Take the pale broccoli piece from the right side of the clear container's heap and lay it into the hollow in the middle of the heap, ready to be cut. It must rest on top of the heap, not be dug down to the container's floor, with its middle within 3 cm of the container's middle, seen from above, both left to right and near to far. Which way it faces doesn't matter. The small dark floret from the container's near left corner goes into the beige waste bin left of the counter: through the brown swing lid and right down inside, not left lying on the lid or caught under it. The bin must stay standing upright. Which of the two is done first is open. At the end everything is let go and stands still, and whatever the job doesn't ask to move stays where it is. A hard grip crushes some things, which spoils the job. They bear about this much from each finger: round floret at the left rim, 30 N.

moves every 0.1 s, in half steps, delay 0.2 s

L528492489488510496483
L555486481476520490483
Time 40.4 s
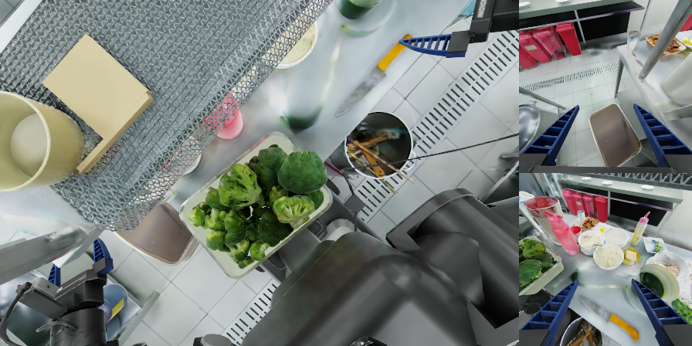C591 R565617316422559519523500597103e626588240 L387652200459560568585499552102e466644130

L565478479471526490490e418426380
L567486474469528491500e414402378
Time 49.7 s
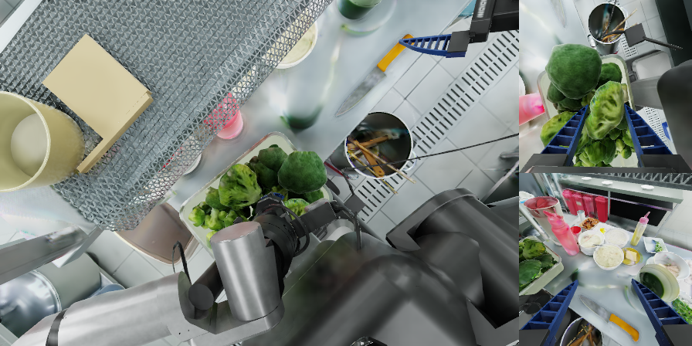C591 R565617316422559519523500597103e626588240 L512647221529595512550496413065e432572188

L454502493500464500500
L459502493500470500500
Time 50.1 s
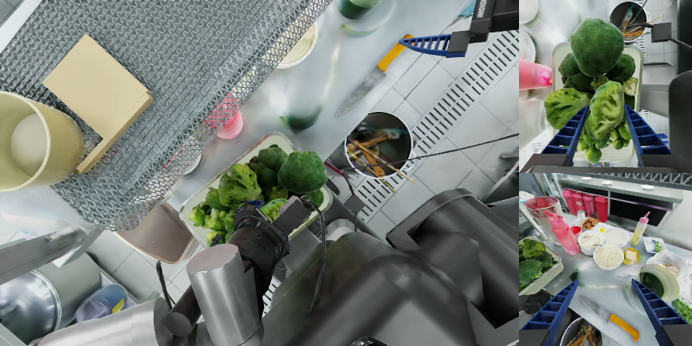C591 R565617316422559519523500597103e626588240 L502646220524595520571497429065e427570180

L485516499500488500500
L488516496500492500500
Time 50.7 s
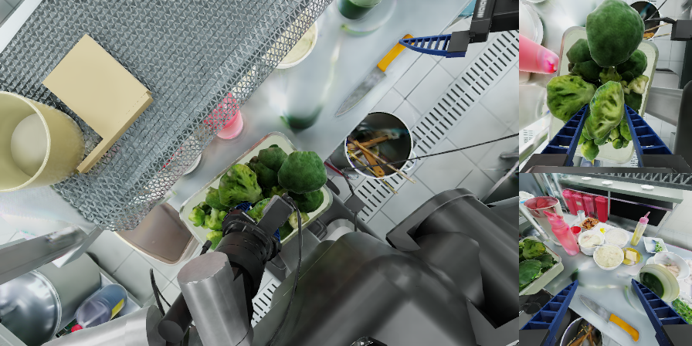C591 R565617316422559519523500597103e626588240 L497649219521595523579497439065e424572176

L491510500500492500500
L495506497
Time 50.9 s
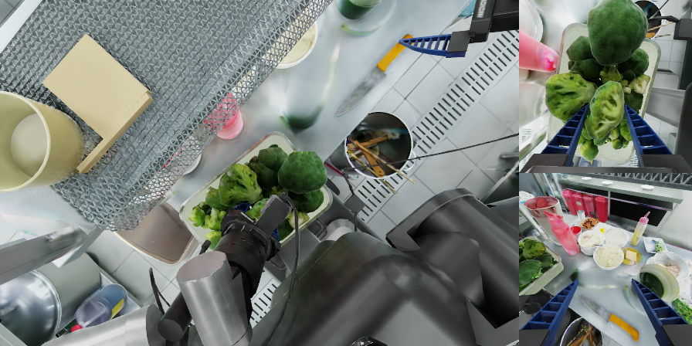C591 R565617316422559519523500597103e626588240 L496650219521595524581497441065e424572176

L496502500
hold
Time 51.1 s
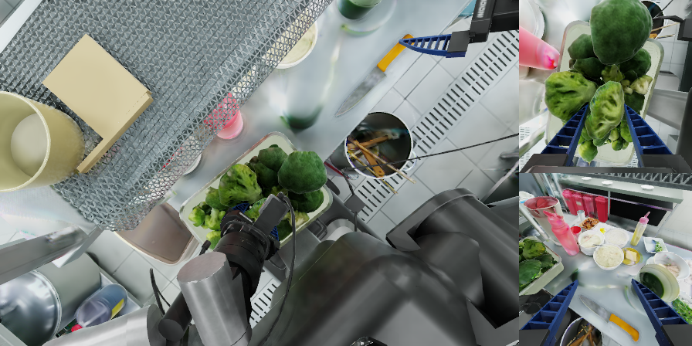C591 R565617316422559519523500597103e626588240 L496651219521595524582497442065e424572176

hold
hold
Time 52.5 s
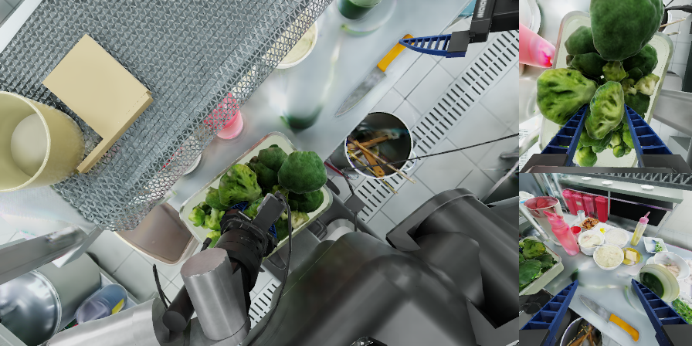C591 R565617316422559519523500597102e626588240 L495655219520595524582497443065e424576176

L503512499
L502512501
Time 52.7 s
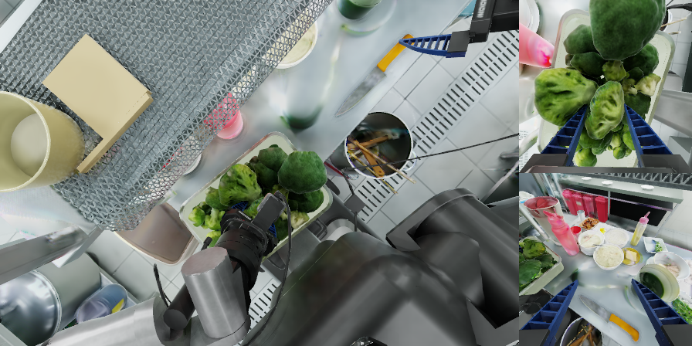C591 R565617316422559519523500597102e626588240 L495657219520595524582497443065e424577176

L500500500
L500500500
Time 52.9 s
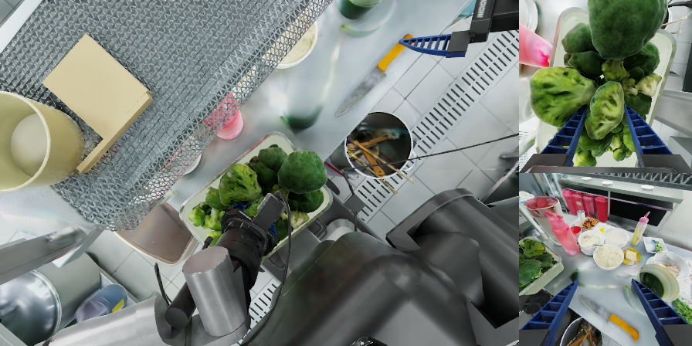C591 R565617316422559519523500597102e626588240 L495658219520595524582497443065e424577176

hold
hold
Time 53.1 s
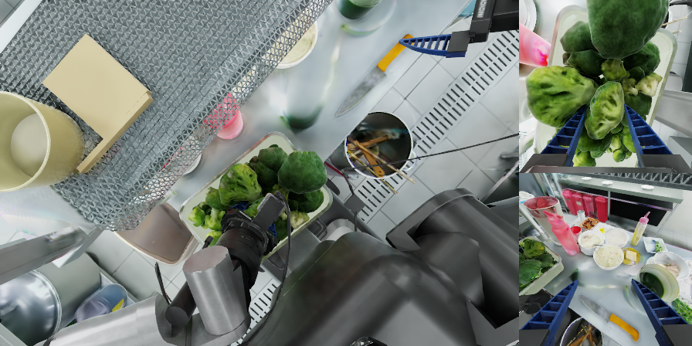C591 R565617316422559519523500597102e626588240 L495658219520595524582497443065e424577176

hold
hold
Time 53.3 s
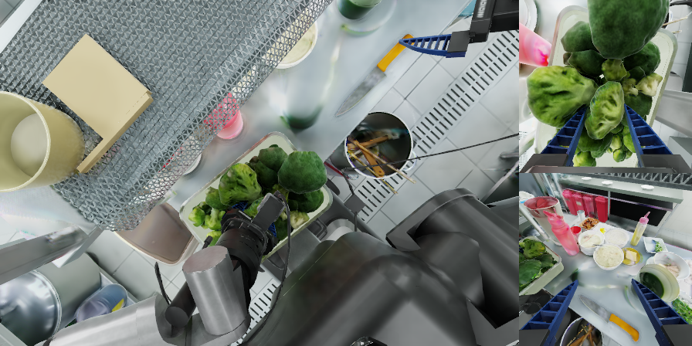C591 R565617316422559519523500597102e626588240 L495658219520595524582497443065e424577176

L500500500500500500514
L500500500500500500508
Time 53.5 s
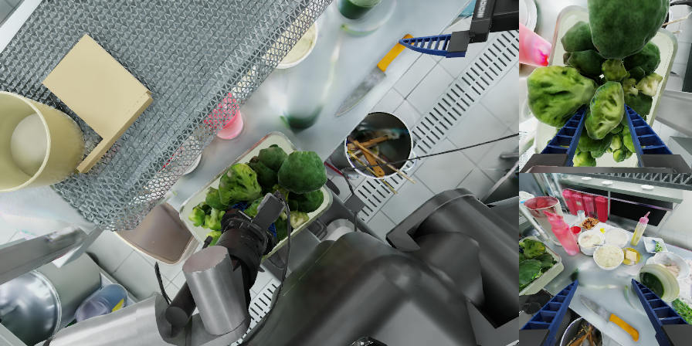C591 R565617316422559519523500597102e626588240 L495658219520595524582497443065e424577176

hold
hold
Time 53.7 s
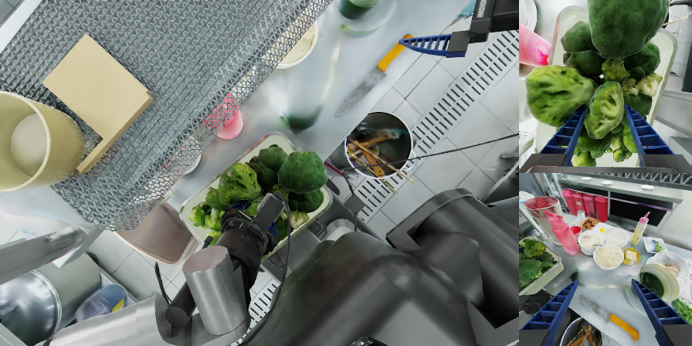C591 R565617316422559519523500597102e626588240 L495658219520595524582497443074e424577176

hold
hold
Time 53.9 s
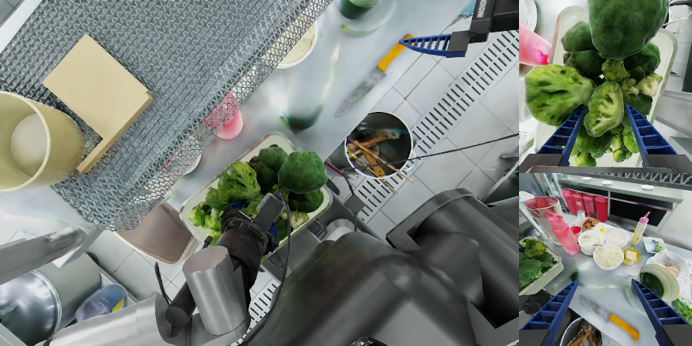C591 R565617316422559519523500597102e626588240 L495658219520595524582497443073e424577176

hold
L498470495
L496440491
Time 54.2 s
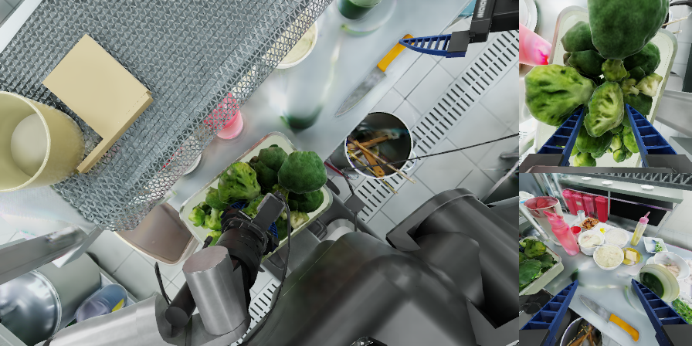C591 R565617316422559519523500597102e626588240 L495658219520595524582497443073e424577176

L486430479494496504500
L479438462486490506500
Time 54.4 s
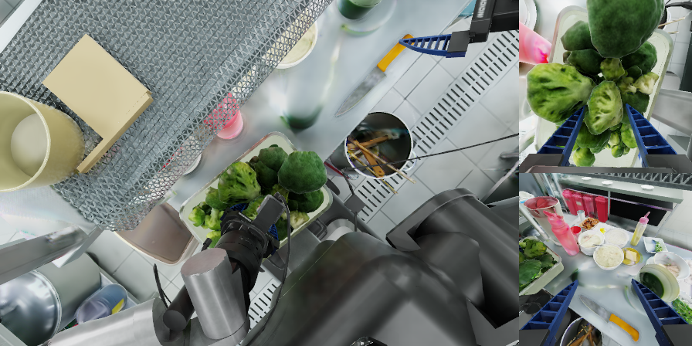C591 R565617316422559519523500597102e626588240 L495654218521595523582496443073e423575175

L474466451478484507500
L470490444473480509500
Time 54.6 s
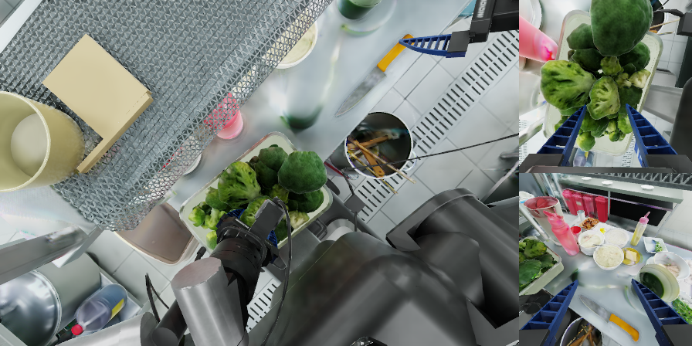C591 R565617316422559519523500597102e626588240 L494648214519596519584494445073e423570174

L470504440470478510500
L472506445473480509500
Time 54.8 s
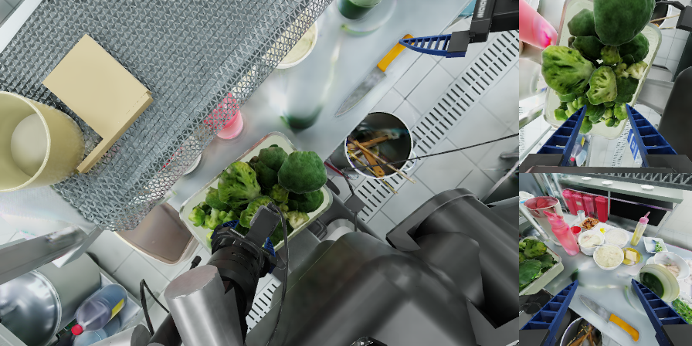C591 R565617316422559519523500597102e626588240 L491645209516598512587492451073e423566173

L482504464484488505500e505468496
L486512475492494503500e504470493
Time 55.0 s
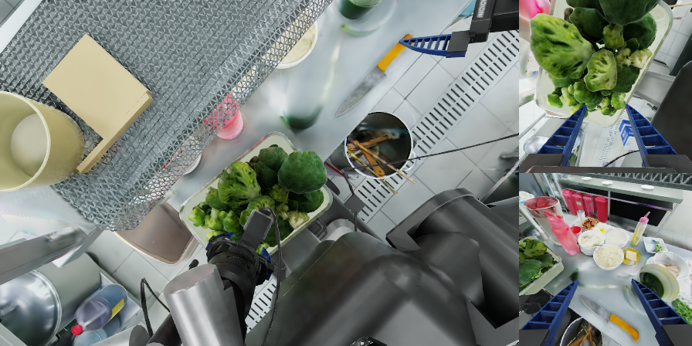C591 R565617316422559519523500597102e626588240 L488646201511599500591490461073e423564173

L485518477494496504500
L488520476494496504500
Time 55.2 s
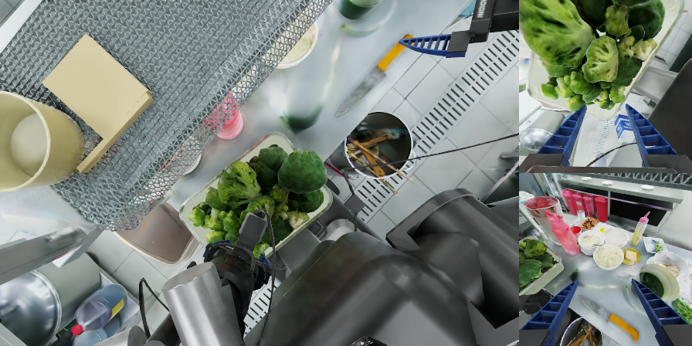C591 R565617316422559519523500597102e626588240 L487647199511599498592489463073e424563172

L491516482495496502500
L493514483e501488494
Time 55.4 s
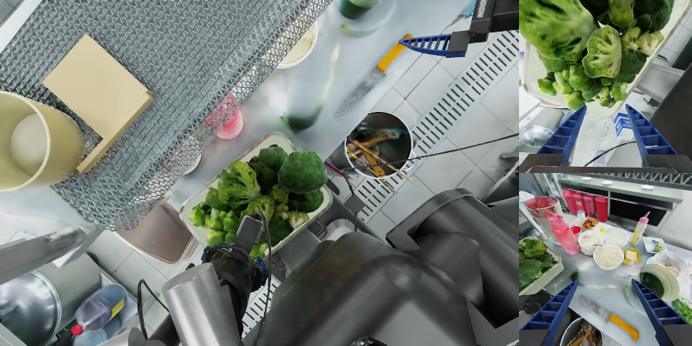C591 R565617316422559519523500597102e626588240 L485648197510599496593489464073e424562172

L493510487e501484494
L491508491499498502500
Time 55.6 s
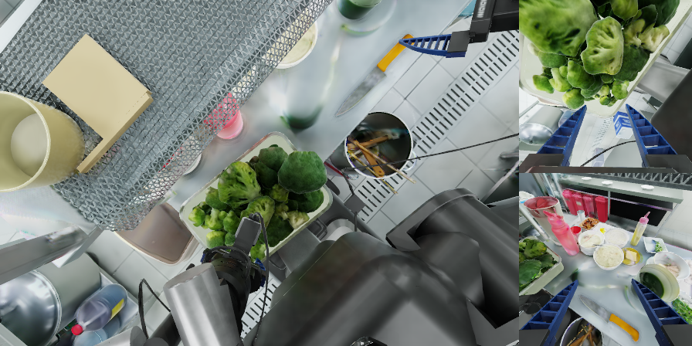C591 R565617316422559519523500597102e626588240 L485650195510599494593489466073e423562171

L495508493
L496508491497498501500
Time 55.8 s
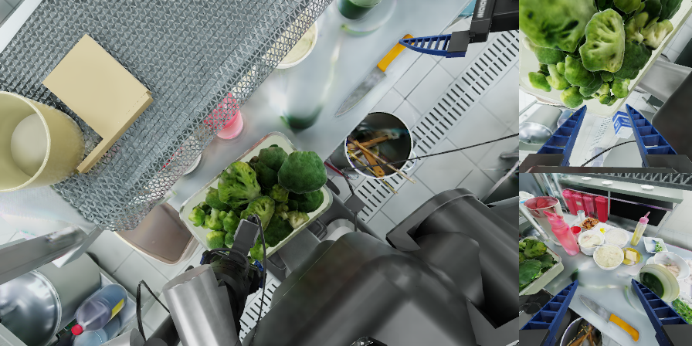C591 R565617316422559519523500597102e626588240 L484651194509599493593489466073e423560171

L496506489
L496506491e503490499
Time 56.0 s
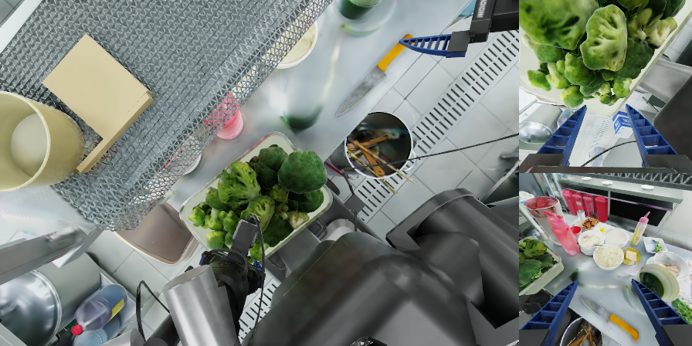C591 R565617316422559519523500597102e626588240 L484652193509599493594489467073e423561170

L498504495e504490500
hold
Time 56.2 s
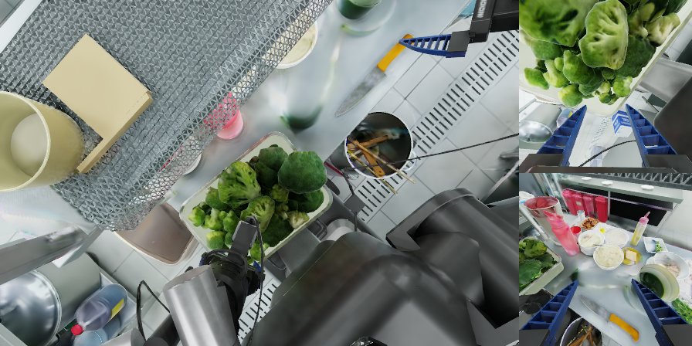C591 R565617316422559519523500597102e626588240 L483653192509599492594489467073e423561170

hold
hold
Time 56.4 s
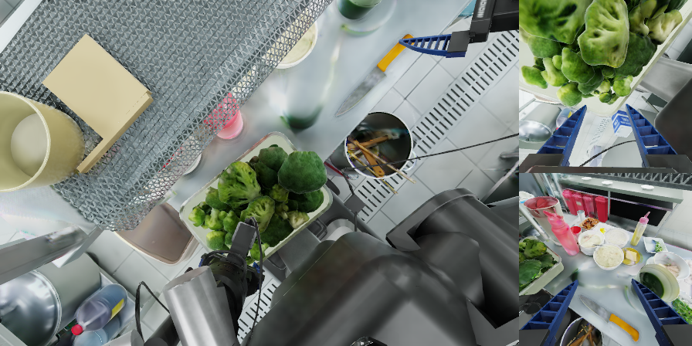C591 R565617316422559519523500597102e626588240 L483653192509599492594489468073e423560170

L500518500500500500494
L501532498498500499494
L505534494497500501488
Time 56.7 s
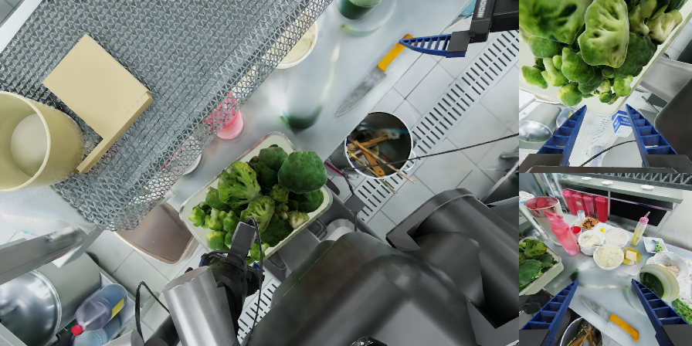C591 R565617316422559519523500597102e626588240 L483654192509599493594490467071e423561171

L505528496500500500488
L505522496498500499488
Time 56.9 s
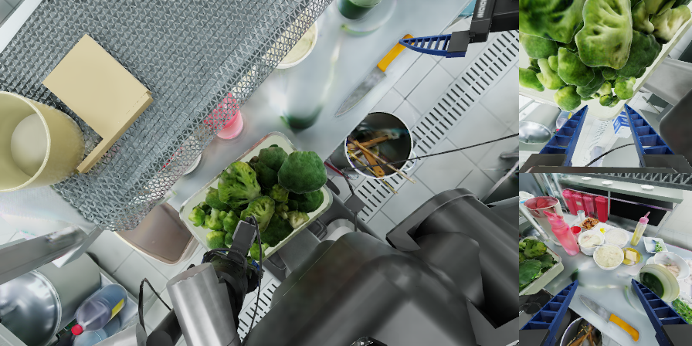C591 R565617316422559519523500597102e626588240 L483657192509599492594489467066e423562171

L503518495498500499488
L503512499500500500491
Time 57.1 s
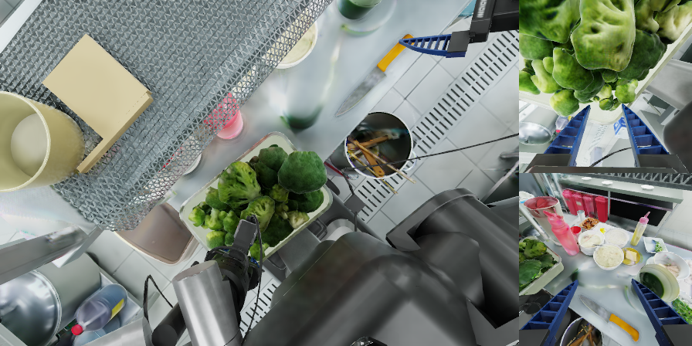C591 R565617316422559519523500597102e626588240 L483659191509599492594489467057e424564173

L503510499500500500495
L503510499
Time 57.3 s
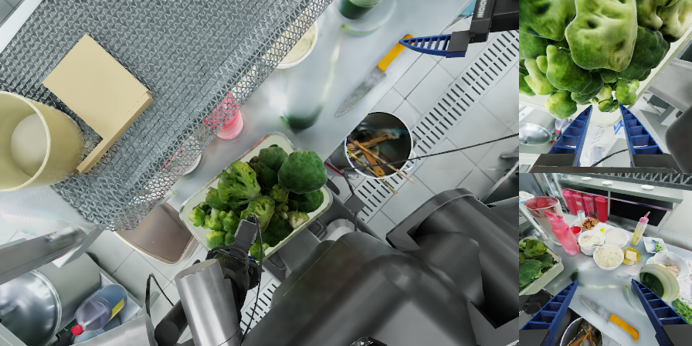C591 R565617316422559519523500597102e626588240 L484661191509599492594489467049e424565173

L501512498
L501514498
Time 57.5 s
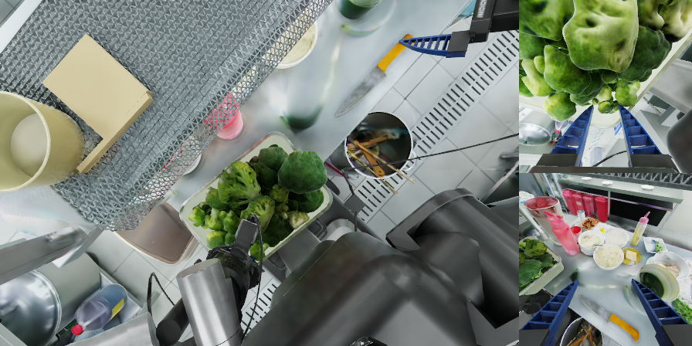C591 R565617316422559519523500597102e626588240 L484662191508599492594489467046e424566174

L503514499
L503508499
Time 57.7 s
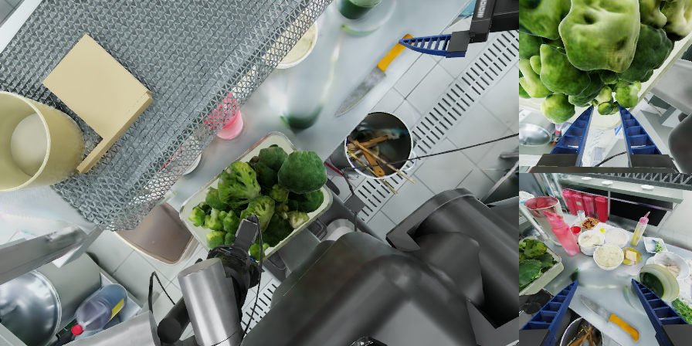C591 R565617316422559519523500597102e626588240 L484663191508599492594490467046e424567174

hold
hold
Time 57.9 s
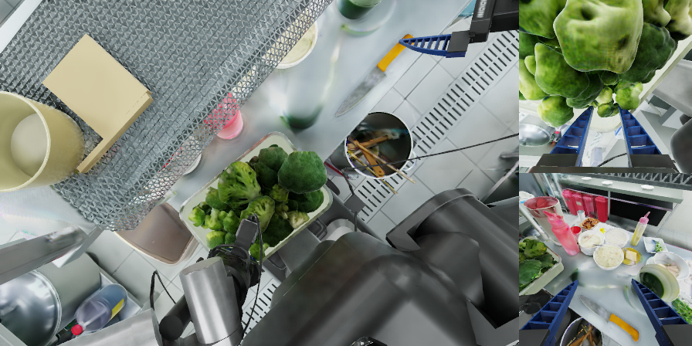C591 R565617316422559519523500597102e626588240 L484664191508599492594489467046e424567174

hold
L500500500498500499494
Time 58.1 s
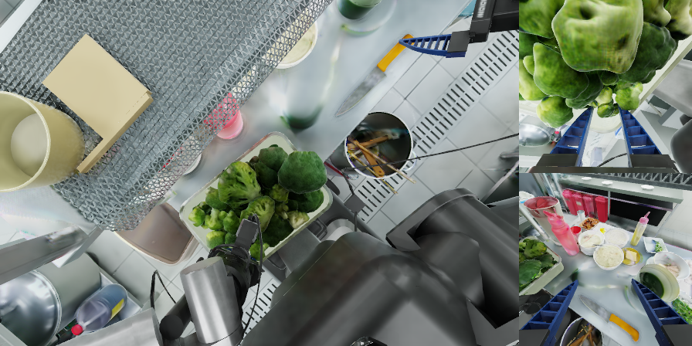C591 R565617316422559519523500597102e626588240 L484664191508599492594489467046e424567174

L500500500500500500494
L500500500500500500488
L501500498500500500488
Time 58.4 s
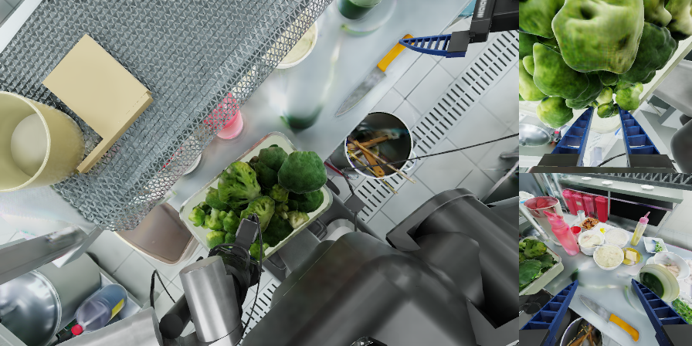C591 R565617316422559519523500597102e626588240 L484664191509599492594489467041e424568174

L501500498500500500488
L501500498500500500488
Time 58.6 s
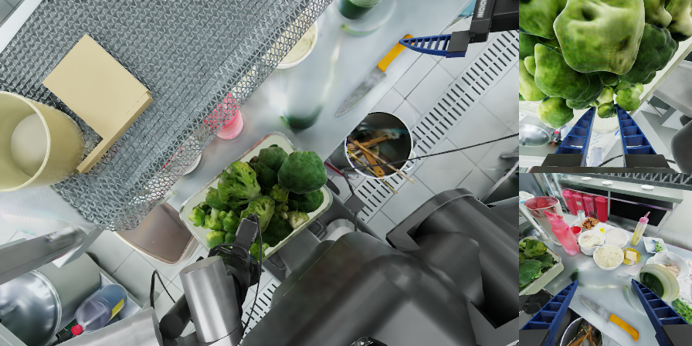C591 R565617316422559519523500597102e626588240 L484664191509599492594489467034e424568174

L500500500500500500488
L500500500500500500488
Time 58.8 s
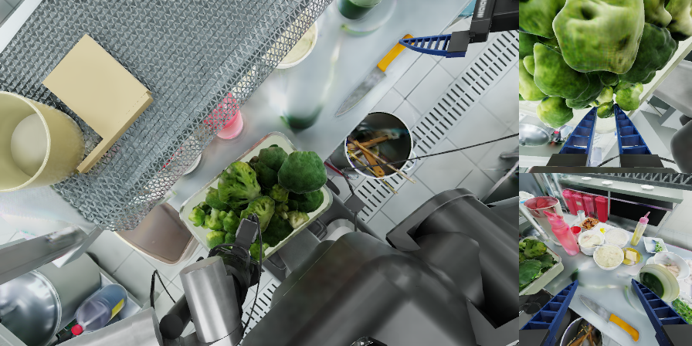C591 R565617316422559519523500597102e626588240 L484664191509599492594489467027e424568174

L500500500500500500488
L500500500500500500494
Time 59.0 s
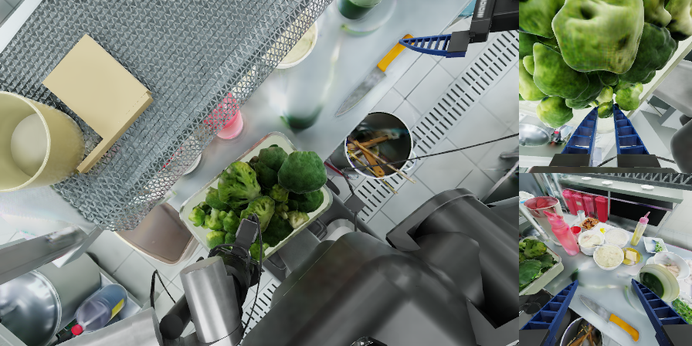C591 R565617316422559519523500597102e626588240 L484664191509599492594489467024e424568174

L500500500500500500494
L499478502500500500494
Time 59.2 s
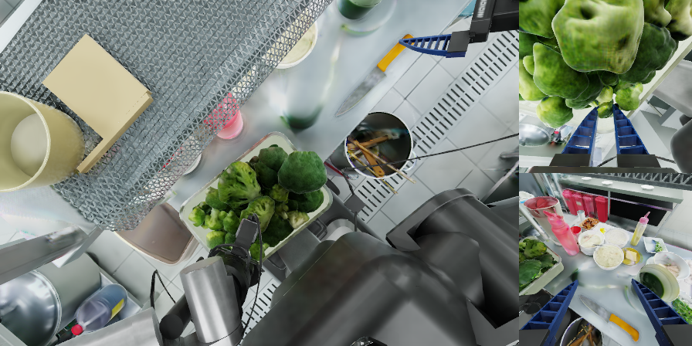C591 R565617316422559519523500597102e626588240 L484664191509599492594489467024e424568174

L495456504500500500504
L478442507502498501500
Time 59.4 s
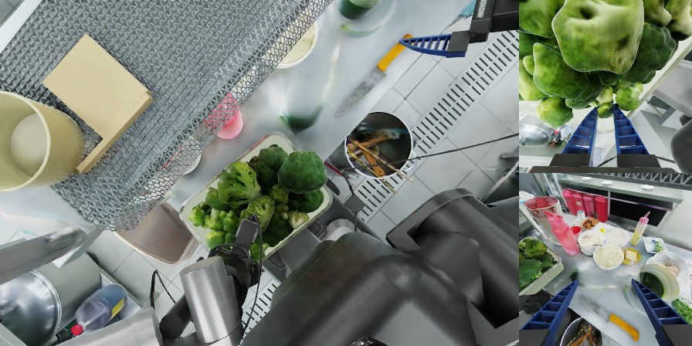C591 R565617316422559519523500597102e626588240 L484663190509599491594488468024e424566174

L465438502502496501500
L446456495503492504500
